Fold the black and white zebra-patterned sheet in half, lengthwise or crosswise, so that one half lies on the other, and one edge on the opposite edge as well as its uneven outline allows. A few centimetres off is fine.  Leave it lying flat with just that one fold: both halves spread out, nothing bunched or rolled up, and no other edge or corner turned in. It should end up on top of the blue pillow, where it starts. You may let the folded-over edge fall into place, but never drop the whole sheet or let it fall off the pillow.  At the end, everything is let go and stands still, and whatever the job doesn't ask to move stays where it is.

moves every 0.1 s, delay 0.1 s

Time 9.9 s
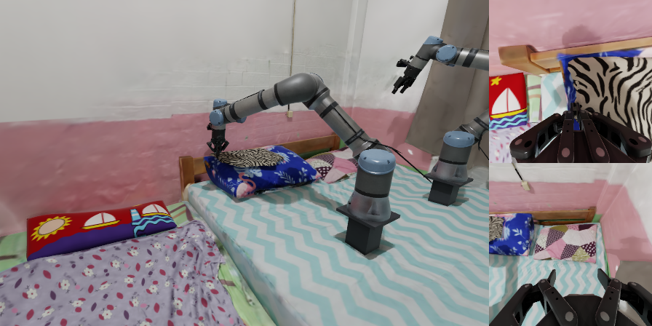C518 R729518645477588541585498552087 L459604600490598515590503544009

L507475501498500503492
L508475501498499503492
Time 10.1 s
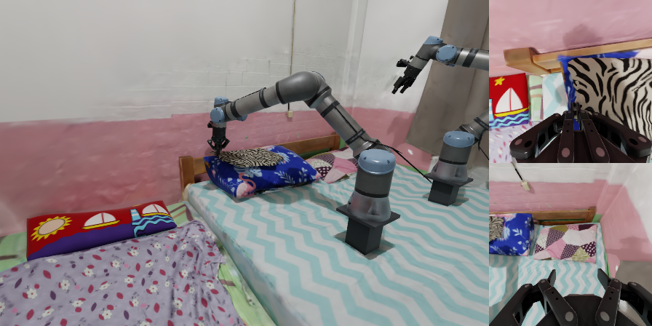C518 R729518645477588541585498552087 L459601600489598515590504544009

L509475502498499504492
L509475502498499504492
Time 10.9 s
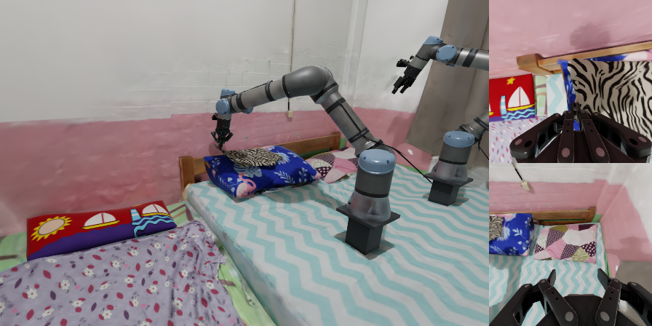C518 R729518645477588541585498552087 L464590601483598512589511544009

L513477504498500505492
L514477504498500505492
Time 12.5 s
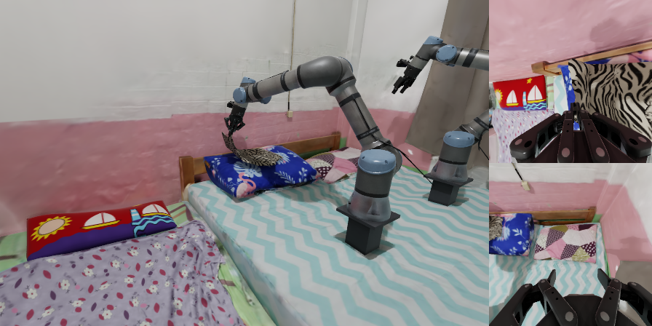C518 R729518645477588541585498552087 L478573606466594503585530543009

L520486507497500507492
L520486508497500507492
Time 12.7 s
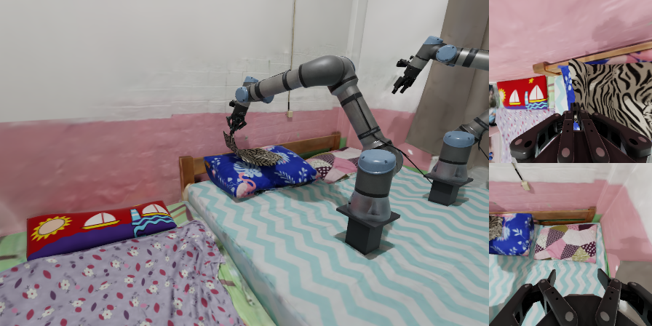C518 R729518645477588541585498552087 L480572607463593502584532543009

L520486508497500507492
L520486508497500507492
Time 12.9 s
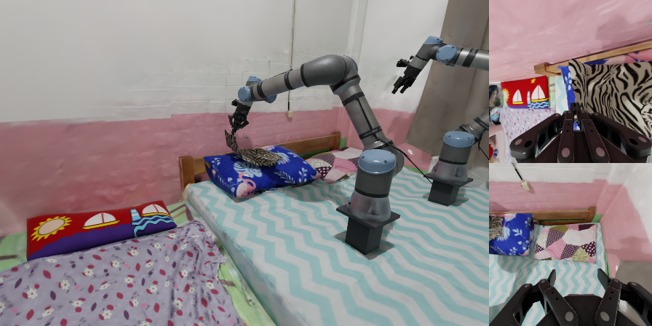C518 R729518645477588541585498552087 L483571608461592501583535542009

L519487507498500506492
L520488507498500506492
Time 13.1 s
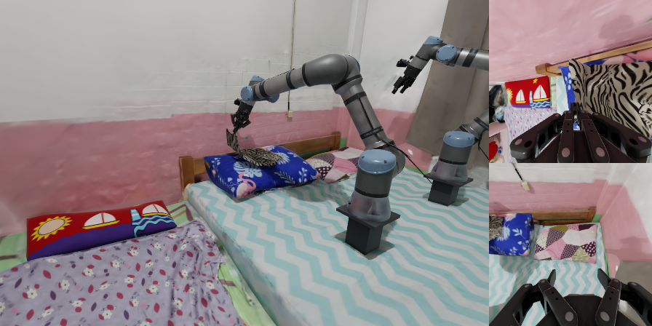C518 R729518645477588541585498552087 L485569609458591500582538542009

L520489507498500506492
L521489508498499506492
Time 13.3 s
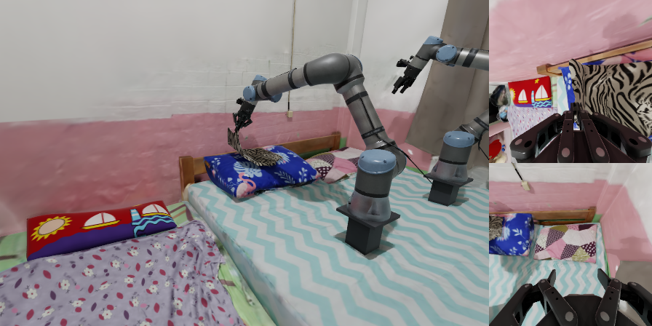C518 R729518645477588541585498552087 L487568610456590499581541541009

L522490508497499506492
L522490509497499506492
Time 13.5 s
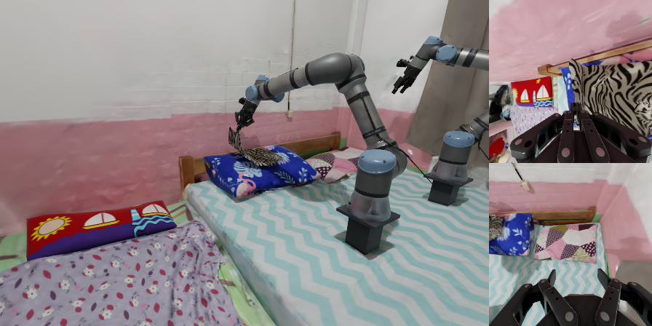C518 R729518645477588541585498552087 L490567611454589498580543541009

L522490509497500506492
L522491509497500506492
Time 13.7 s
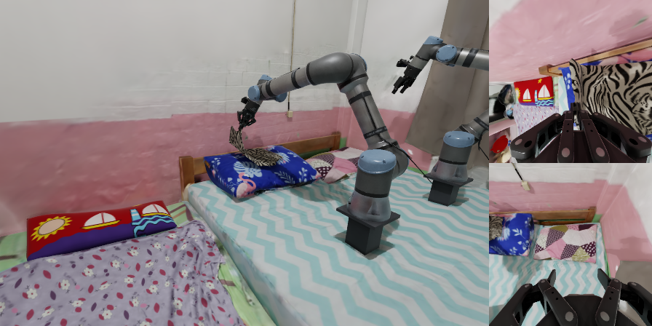C518 R729518645477588541585498552087 L492566612452587496579545541009

L521491508498500506492
L521493508498500506492
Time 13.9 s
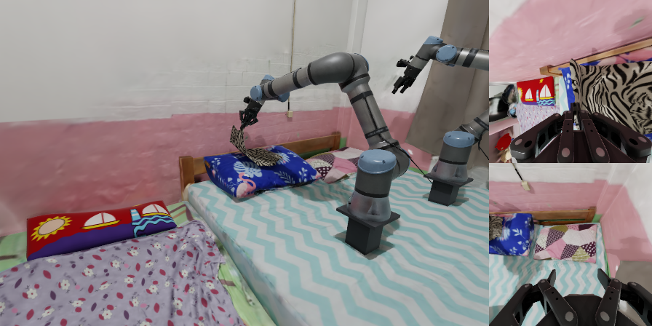C518 R729518645477588541585498552087 L495565613450586495578548540009

L521494508498500505492
L521495508498500505492
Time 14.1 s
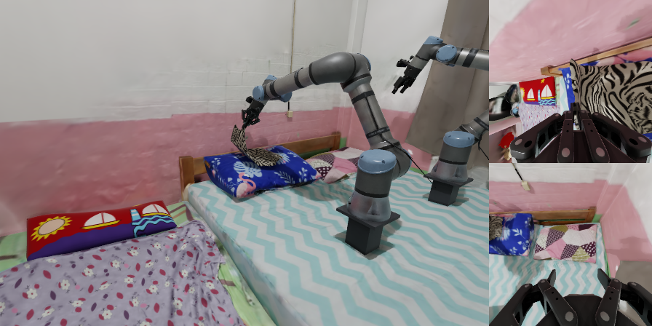C518 R729518645477588541585498552087 L497565614447585495577550540009

L522495509498500505492
L522496509498500505492
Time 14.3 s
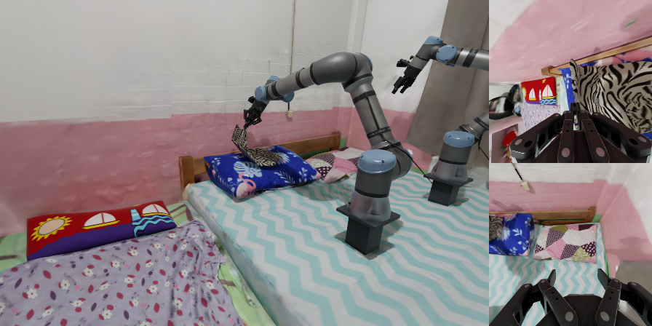C518 R729518645477588541585498552087 L500564615446584494576552539009

L523496509498500505492
L523496509498500506492
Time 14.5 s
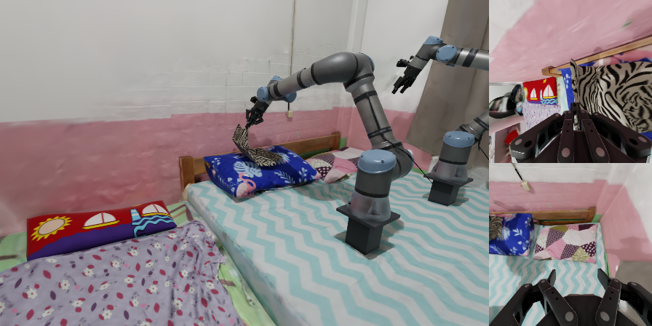C518 R729518645477588541585498552087 L502564616444583493575554539009

L521497508498500505492
L521498508498500505492
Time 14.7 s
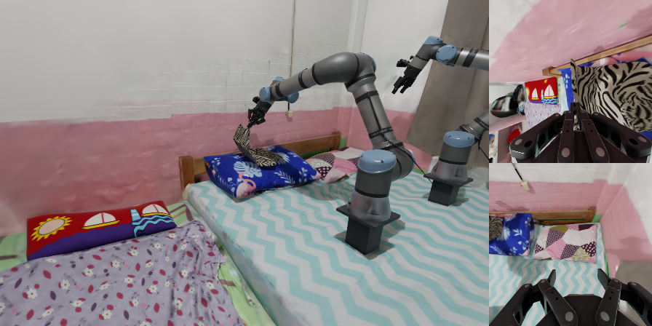C518 R729518645477588541585498552087 L505564617442581492574556538009

L521500509498500504492
L521501509498500504492
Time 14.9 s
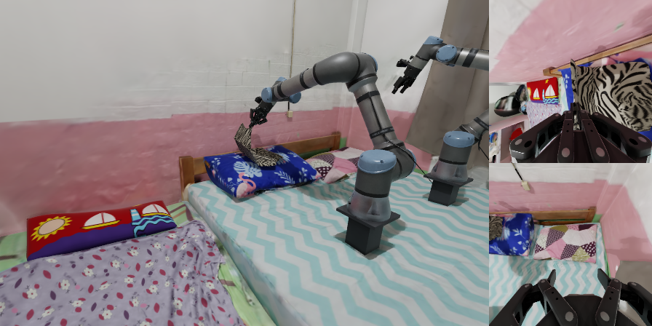C518 R729518645477588541585498552087 L508564618441580492572558538009

L522503509498500504492
L522505509498500503492
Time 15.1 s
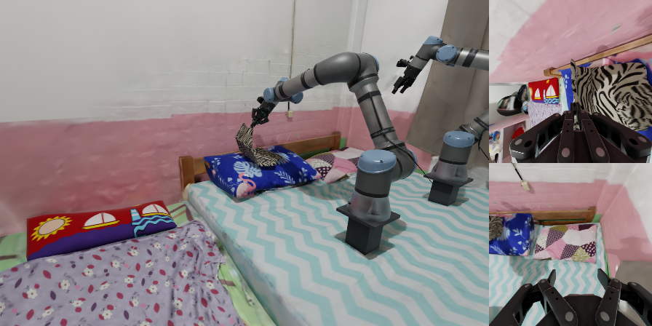C518 R729518645477588541585498552087 L510563620439579491571559537009

L522506509498500503492
L522506509498500503492
